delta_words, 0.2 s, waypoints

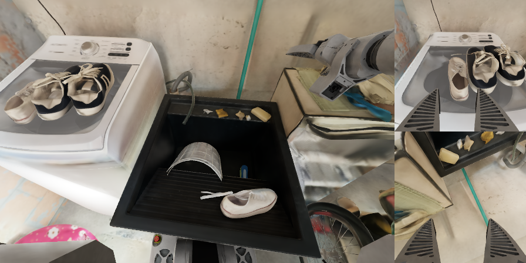R 343 249 487, 8 49 87, -88 -37 30, 119. L -613 296 326, 8 56 83, 100 0 -10, 80. Base. Head 0 51. Camera 546, 0 77 64, 100 1 0

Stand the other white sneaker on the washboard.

R right 0 L right 1 down 9 away 5 tipaway 0 open 2 B500500500 E500500
